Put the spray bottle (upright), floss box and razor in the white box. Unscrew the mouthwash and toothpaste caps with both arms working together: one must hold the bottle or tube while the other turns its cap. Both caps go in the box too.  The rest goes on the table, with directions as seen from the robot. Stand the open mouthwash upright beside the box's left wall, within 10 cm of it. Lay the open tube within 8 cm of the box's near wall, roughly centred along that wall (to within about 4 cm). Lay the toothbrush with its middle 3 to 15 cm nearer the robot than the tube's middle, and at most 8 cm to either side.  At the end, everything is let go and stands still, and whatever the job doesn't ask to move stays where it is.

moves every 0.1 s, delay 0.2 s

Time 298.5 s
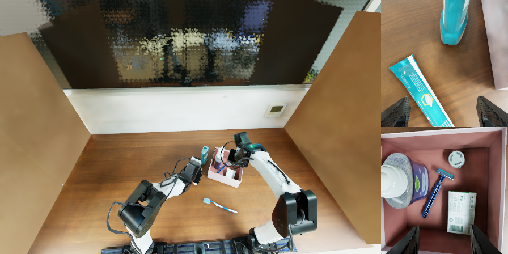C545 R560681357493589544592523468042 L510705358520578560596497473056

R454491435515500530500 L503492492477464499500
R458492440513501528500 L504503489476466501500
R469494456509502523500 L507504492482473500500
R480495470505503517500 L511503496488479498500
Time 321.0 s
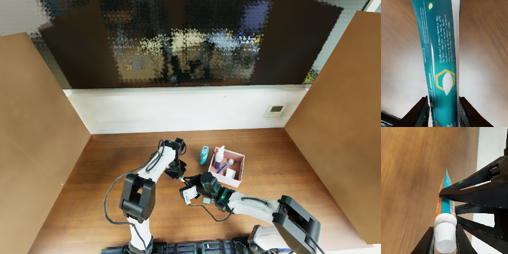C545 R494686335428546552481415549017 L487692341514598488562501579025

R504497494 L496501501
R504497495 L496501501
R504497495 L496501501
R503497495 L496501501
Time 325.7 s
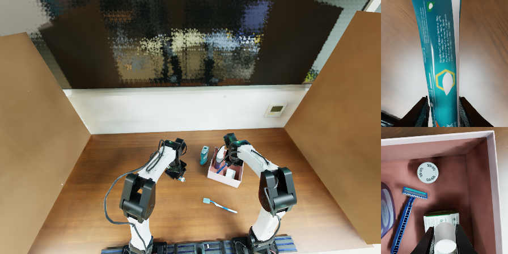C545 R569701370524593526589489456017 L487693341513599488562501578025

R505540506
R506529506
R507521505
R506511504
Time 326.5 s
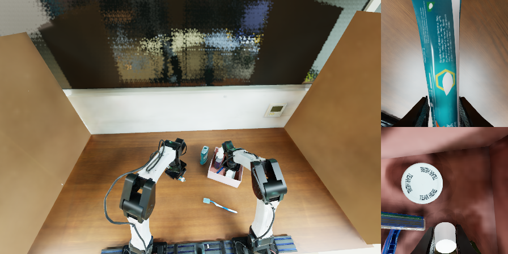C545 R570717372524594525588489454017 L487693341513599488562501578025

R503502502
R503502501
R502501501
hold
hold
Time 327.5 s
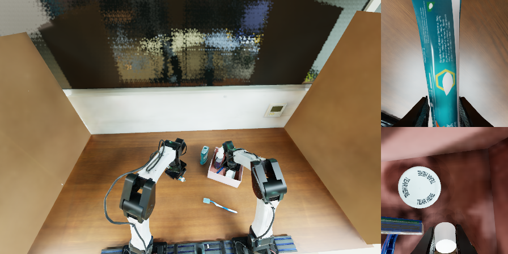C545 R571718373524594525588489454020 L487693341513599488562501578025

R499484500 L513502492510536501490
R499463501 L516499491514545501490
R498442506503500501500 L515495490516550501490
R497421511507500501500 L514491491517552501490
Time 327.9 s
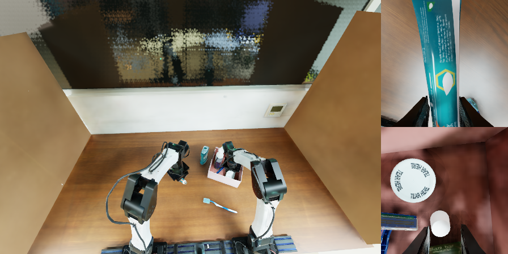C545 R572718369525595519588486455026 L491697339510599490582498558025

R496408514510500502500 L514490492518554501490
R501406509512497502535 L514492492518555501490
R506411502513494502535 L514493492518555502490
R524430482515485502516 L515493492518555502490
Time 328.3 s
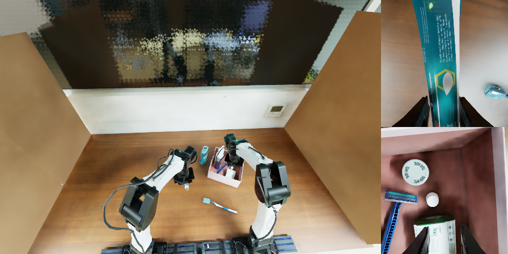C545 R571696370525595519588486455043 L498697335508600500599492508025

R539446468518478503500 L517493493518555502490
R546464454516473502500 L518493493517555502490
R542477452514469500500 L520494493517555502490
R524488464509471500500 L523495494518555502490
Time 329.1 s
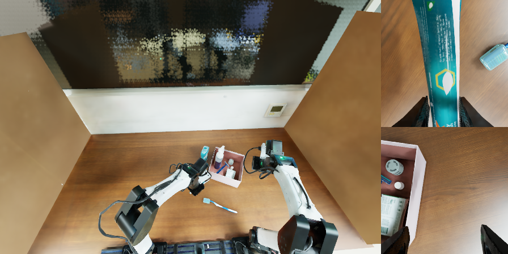C545 R594677352509588547599498484060 L513701331518597517553505415025

R494492498503495501500 L545508498516555502490
R496492498503497501500 L548519500514553504490
R496492498503498500500 L552520504513550502490
R497494498 L549515511511539499490
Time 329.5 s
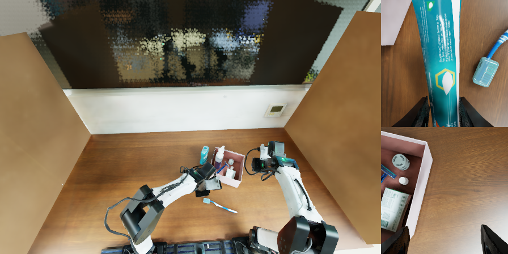C545 R593677353506587548600499490060 L524707331525595520502520402025

R498497498 L542513514509528497490
L533513515506517497490
L528514516503510497490
L525510514502506496490
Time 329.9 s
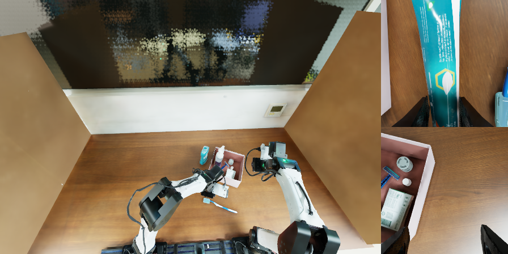C545 R593675352505586550600499491060 L535716335529594518472527408025

L524506513502505495490
L518499509502504495490
L512499504500503497490
L508500502500502498490
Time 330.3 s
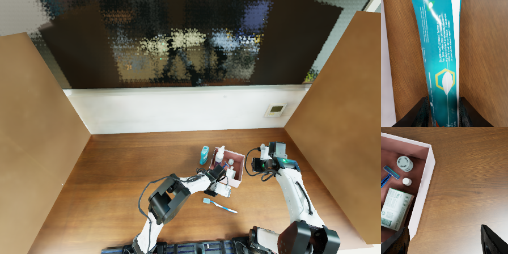C545 R593675352505586550600499491060 L540720339531593519469529410025

L508499502
L508499501
L508499501
L506499501
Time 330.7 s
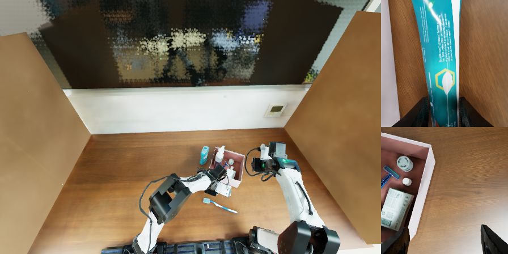C545 R593675352505586550600499491060 L541720339531593519468529410025

L505500500
L503500499
L502500499
hold
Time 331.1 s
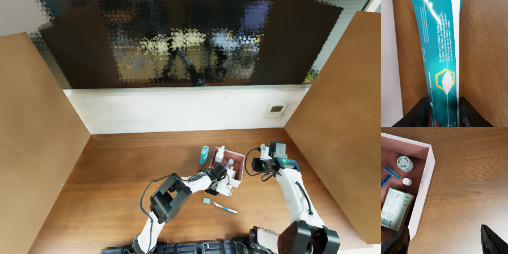C545 R593675352505586550600499491060 L542720339533593519468530410025

hold
L501500499499500500518
L501500499499500500518
L500500498499500500512
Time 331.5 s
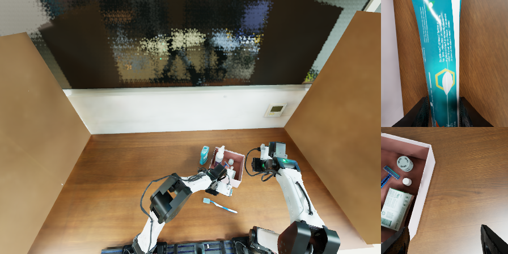C545 R593675352505586550600499491060 L542720340533592519468530410030

L498502497
L498502498
L498502498
L496496497
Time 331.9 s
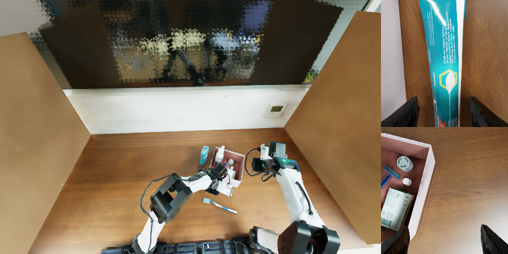C545 R593675352505586550600499491060 L543720340534592519468530410041

L494491495
L487474493
L481457491
L467443493503500498519
L457434498505500495519
L443441500505500495509
L433453504505499496500
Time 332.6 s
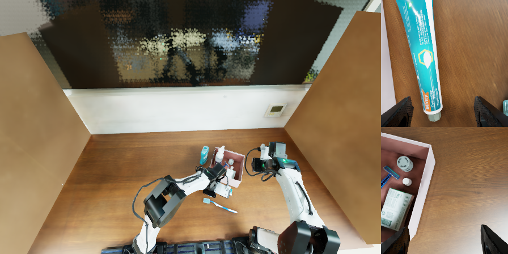C545 R593675352505586550600499491060 L534709333530594514465524409060

L428463502504500498500
L428466500504501498500
L430466500504502498500
L431466498505502497500
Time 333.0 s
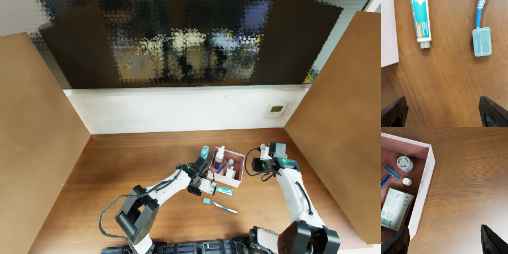C545 R593675352505586550600499491060 L511698333531594515468525408060

L438469498505503497500
L443472497505504498500
L459479497505505498500
L471483499506504498500
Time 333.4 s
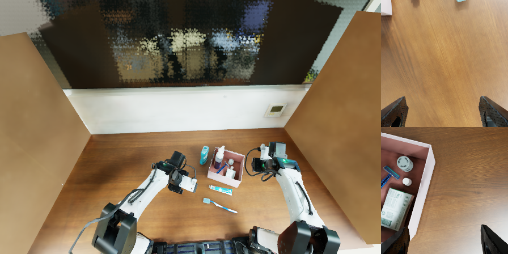C545 R593675352505586550600499491060 L490689331532594514470524408060

L484487499505503498500
L490490499505502499500
L494491499504501499500
L494491499504500499500
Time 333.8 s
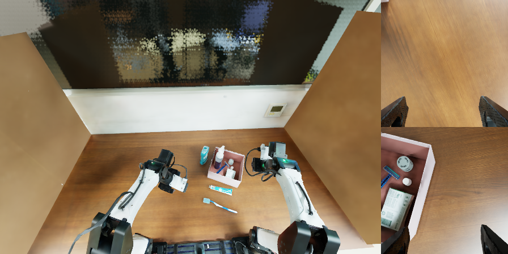C545 R593675352505586550600499491060 L484687331533593514467526409060

L494491500504499499500
L493491500504498499500
L495494499503499500500
L497498498
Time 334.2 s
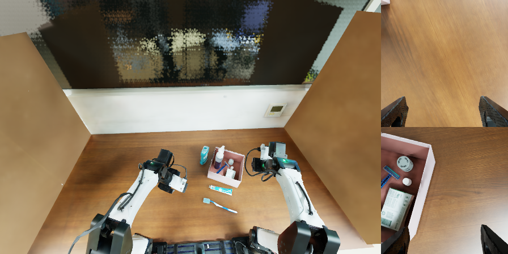C545 R593675352505586550600499491060 L483686331534592517467529410060

L498501498
L498502499
hold
hold
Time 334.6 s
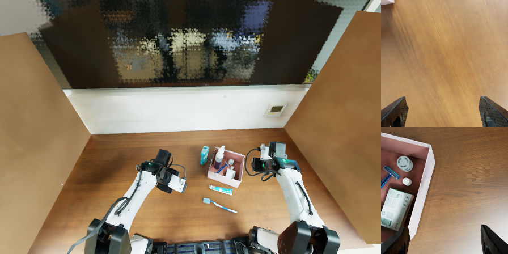C545 R593675352505586550600499491060 L483685331534592518467529410060

hold
hold
hold
hold
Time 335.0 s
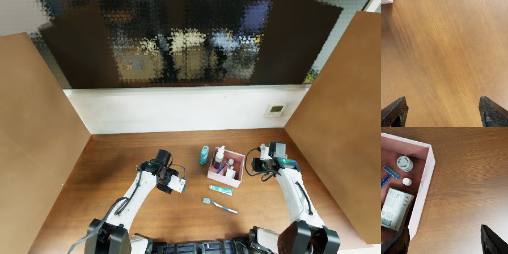C545 R593675352505586550600499491060 L483685331534592517467529410060

hold
hold
hold
hold
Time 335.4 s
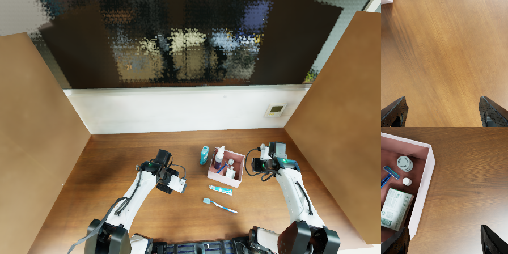C545 R593675352505586550600499491060 L483685331534592517467529410060

hold
hold
hold
hold
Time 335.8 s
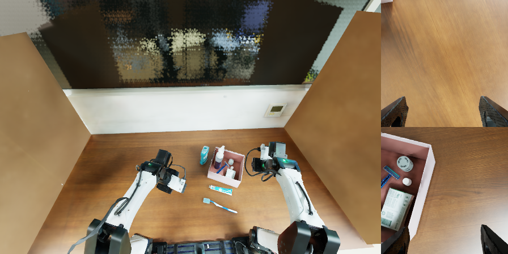C545 R593675352505586550600499491060 L482685331534593518467529410060

done
